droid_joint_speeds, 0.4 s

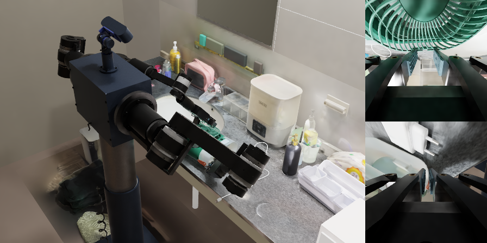R joints -45 22 -100 139 25 47, 383 -138 38, 22 75 -62, -87 -13 -47, 7. L joints 15 95 -70 146 -82 -86, 534 35 128, 67 8 -74, -11 99 1, 34. Camera -590 -1270 1310, 49 67 -56, 81 -59 0

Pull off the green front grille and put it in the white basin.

[0.00, 0.00, 0.00, 0.00, 0.00, 0.00, 1.00, -0.01, 0.00, 0.00, -0.02, 0.00, 0.01, 0.41]
